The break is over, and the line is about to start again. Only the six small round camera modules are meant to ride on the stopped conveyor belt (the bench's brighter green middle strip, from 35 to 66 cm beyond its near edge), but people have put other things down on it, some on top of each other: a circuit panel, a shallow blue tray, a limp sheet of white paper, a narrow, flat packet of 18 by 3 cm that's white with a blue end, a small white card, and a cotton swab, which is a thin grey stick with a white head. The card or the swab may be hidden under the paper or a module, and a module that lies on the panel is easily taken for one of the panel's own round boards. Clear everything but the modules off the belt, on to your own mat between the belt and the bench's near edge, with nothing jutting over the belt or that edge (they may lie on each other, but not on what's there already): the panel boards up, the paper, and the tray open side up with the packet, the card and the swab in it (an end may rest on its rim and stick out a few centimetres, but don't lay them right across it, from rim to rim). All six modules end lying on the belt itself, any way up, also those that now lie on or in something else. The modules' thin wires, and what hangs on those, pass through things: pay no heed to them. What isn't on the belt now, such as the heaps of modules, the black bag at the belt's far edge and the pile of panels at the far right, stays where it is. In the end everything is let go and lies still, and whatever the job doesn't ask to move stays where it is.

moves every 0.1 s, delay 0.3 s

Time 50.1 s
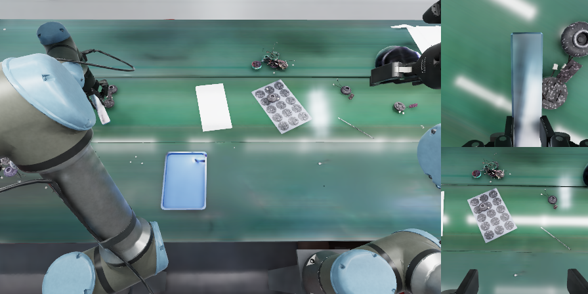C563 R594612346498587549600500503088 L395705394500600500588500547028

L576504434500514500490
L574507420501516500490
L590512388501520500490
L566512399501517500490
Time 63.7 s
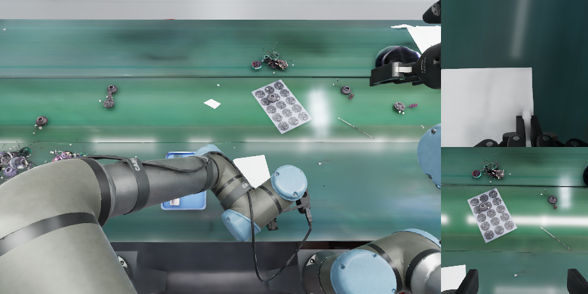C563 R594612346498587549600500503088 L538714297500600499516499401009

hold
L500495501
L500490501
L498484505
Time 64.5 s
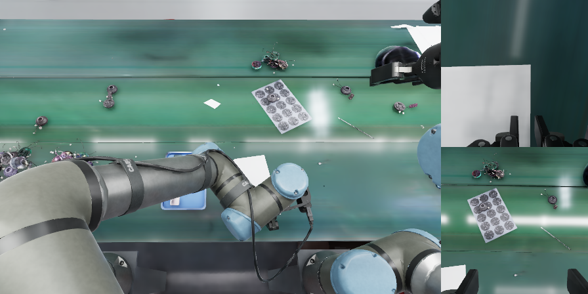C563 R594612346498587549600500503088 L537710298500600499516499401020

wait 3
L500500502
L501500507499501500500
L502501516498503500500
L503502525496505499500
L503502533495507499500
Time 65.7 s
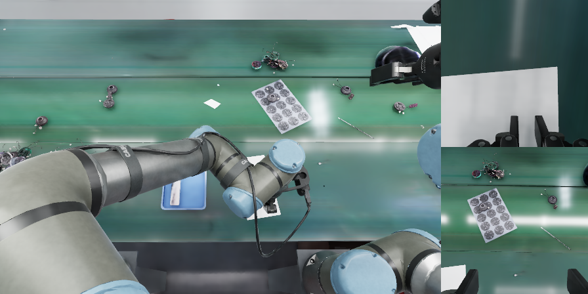C563 R594612346498587549600500503088 L537708309501600495509495401020

L493503565492513493500
L488503569493513492500
L484504573494513490500
L478505574495513489500
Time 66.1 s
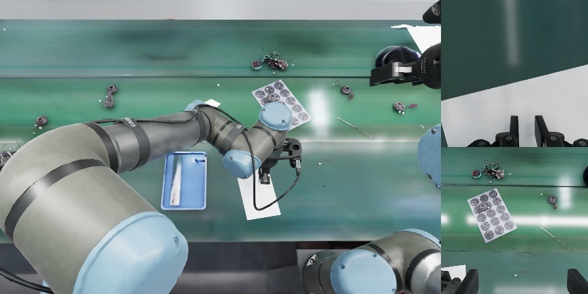C563 R594612346498587549600500503088 L537708329506599486494486401020

L474505574496512488500
L470504573497512488500
L466504572498511487500
L462504569500511487500
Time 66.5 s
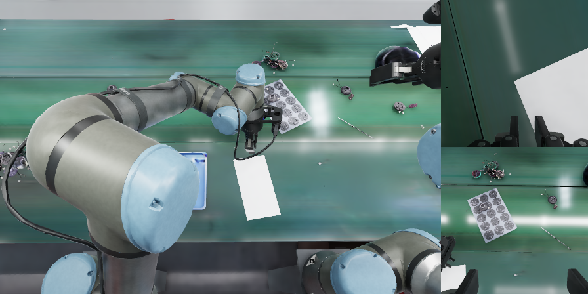C563 R594612346498587549600500503088 L530709356515596477476481405020

L460504564501510487500
L460504559502509487500
L461504553502508488500
L462504546502506489500
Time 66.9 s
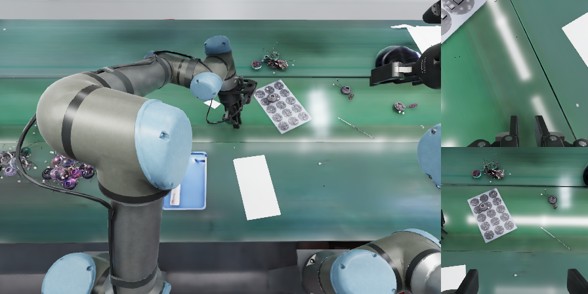C563 R594612346498587549600500503088 L518710381527592473460485410020

L466503539502506491500
L471503531502504493500
L478503523502503495500
L487503513502501497500
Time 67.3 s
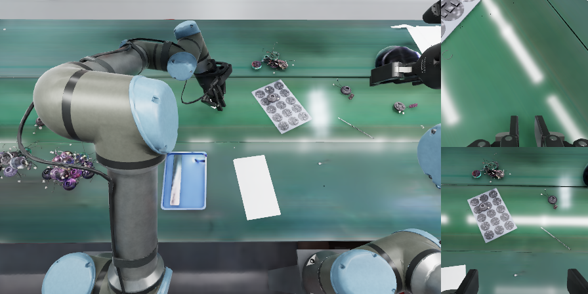C563 R594612346498587549600500503088 L503711400538588472449494414020

L494502506
L499501502
hold
hold
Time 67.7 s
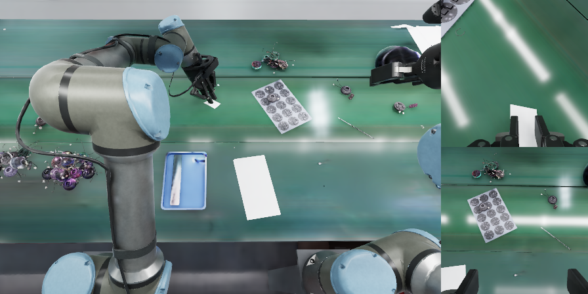C563 R594612346498587549600500503088 L496711407542587473446500416020

hold
L500502500499501500518
L501503500499501500518
L501503500500501500518
L502503499500500500506
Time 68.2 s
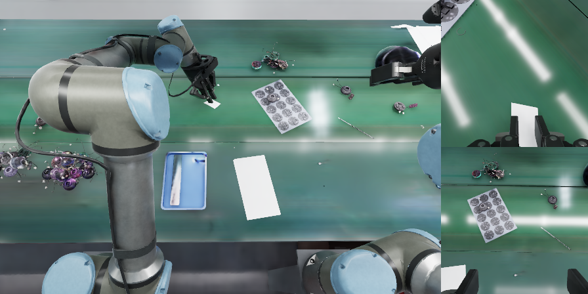C563 R594612346498587549600500503088 L496712407542587473446500416020

L501503499
L502503499
L502503500
L502503500500501500500
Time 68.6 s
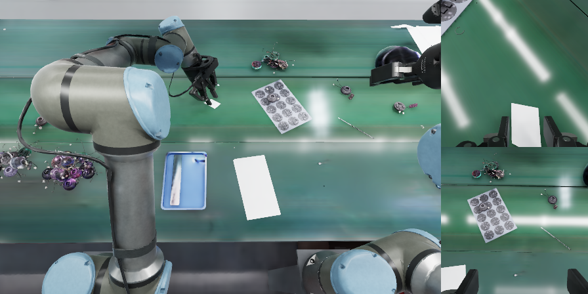C563 R594612346498587549600500503088 L496713407542587473446500416038

L501503499
L501502499
L501503499
L501504500
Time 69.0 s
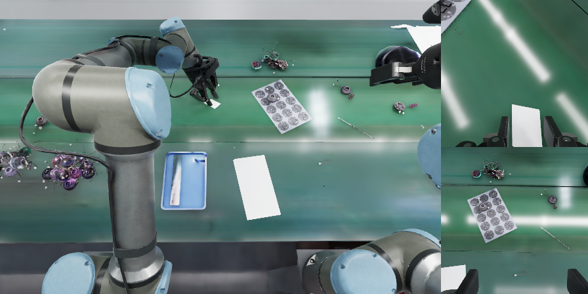C563 R594612346498587549600500503088 L497713407542587472445500416038

L500504500
L500504500
L500503500
L500504500
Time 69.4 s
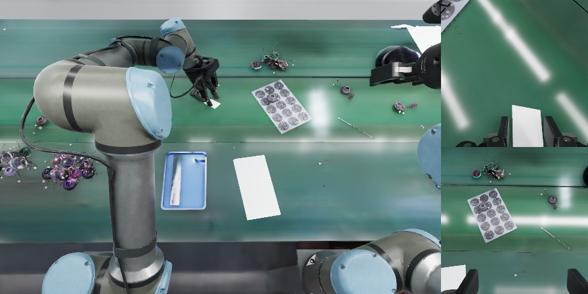C563 R594612346498587549600500503088 L497714407542587472445500417038

L500503499
L500502499
L500502499
hold
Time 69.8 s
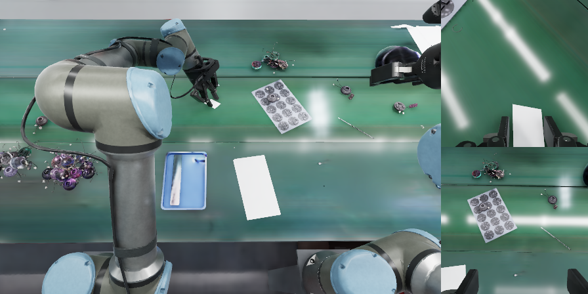C563 R594612346498587549600500503088 L497715407542587472445500417038

L500502500
L500502499
L500502499
L500502500
L500502500
L500502500
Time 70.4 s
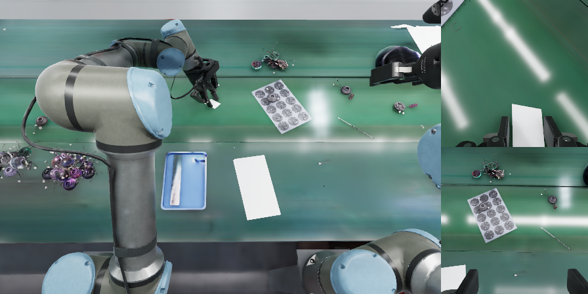C563 R594612346498587549600500503088 L497716407542587472445500417038

L500502500
L500500500
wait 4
L500500500500500500485
L500500500500500500485
L500500500500500500486
L500501499500500500494
L500501499500500500494
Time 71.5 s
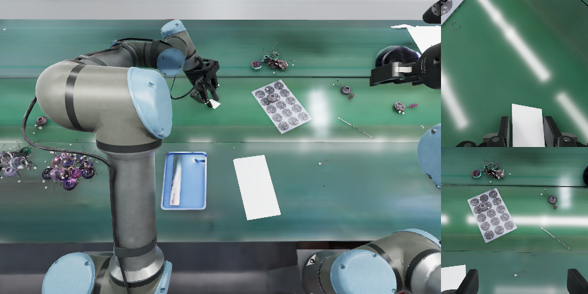C563 R594612346498587549600500503088 L497716407542587472445500417034

L500501499500500500494
L499501499
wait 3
L499496499
L499491499
L497473487
L494456477
L495465479
L497484492
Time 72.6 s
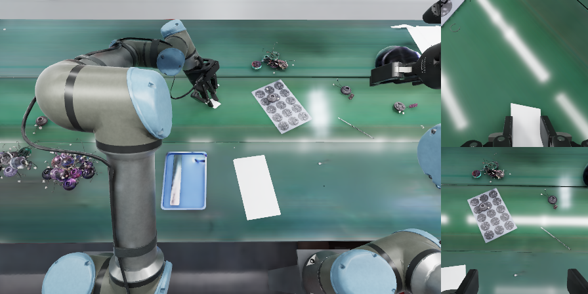C563 R594612346498587549600500503088 L497715407542586472445499417030

hold
hold
hold
L500500500
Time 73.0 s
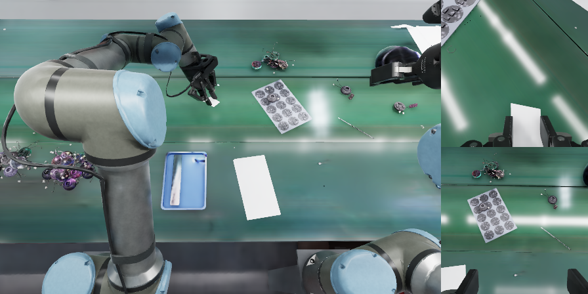C563 R594612346498587549600500503088 L496705401542587472445500417030

L500500498500499501490
L500501496500497502490
L501502492499494504490
L502501491499493505490
L503502488499491506490
L502502486500490507490
L502503484500488508490
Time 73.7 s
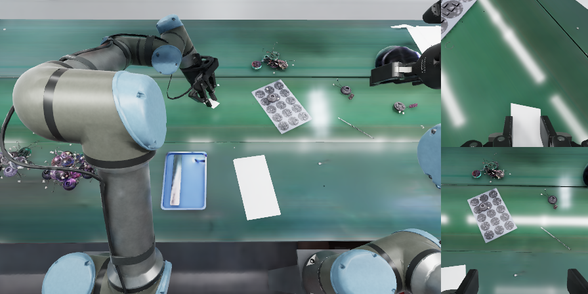C563 R594612346498587549600500503088 L496706400540588473449497414030

L502503482500486508490
L502504481500484508490
L502504479500483509490
L502504478500482509490
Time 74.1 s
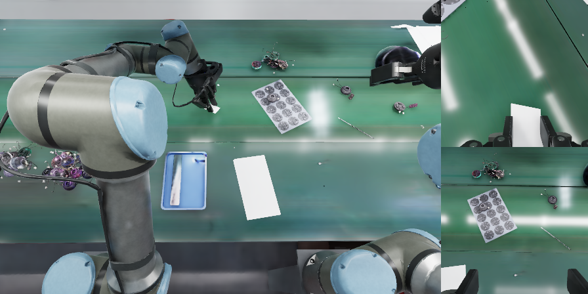C563 R594612346498587549600500503088 L497707395535591478461492408030

L501503476501480509490
L500503475502479508490
L499502474503478508490
L498502473503477508490
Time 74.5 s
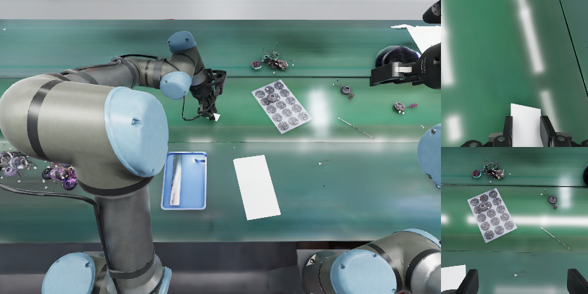C563 R594612346498587549600500503088 L497710387529594484484489402030

L497502471504475507490
L496501471504475506490
L496500470505474505490
L495499470506474504490
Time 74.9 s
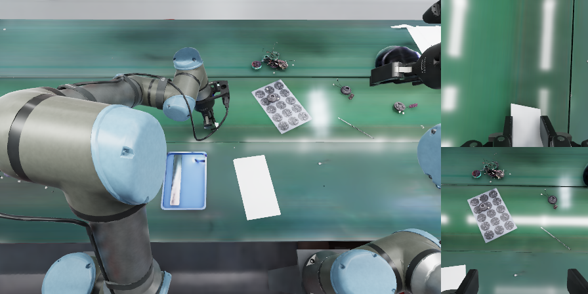C563 R594612346498587549600500503088 L497711377522597495513492401030

L494499469507473503490
L492498470507474502490
L491497470507474501490
L490496470508474500490
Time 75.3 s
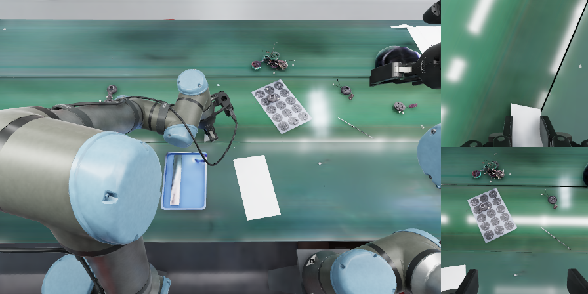C563 R594612346498587549600500503088 L495712367515599507545500411030

L490496469508474499490
L489495470508475498490
L489495471508476497490
L488494472509477496490
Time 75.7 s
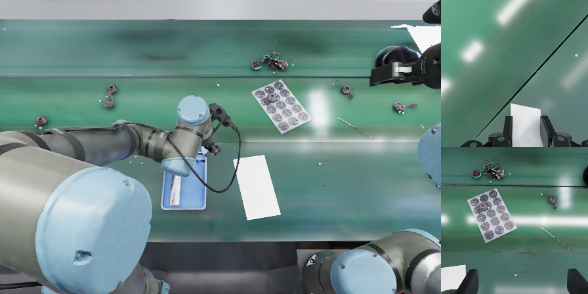C563 R594612346498587549600500503088 L492711356509597521572508431030

L488494473508478495490
L487493474508479494490
L488493476507480494490
L488494477507482495490
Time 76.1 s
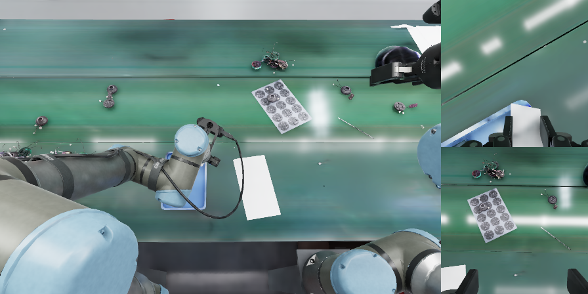C563 R594612346498587549600500503088 L487709345505594533589511457030

L489494479507484495490
L489495481506486495490
L491495483506487495490
L492496486504489495490
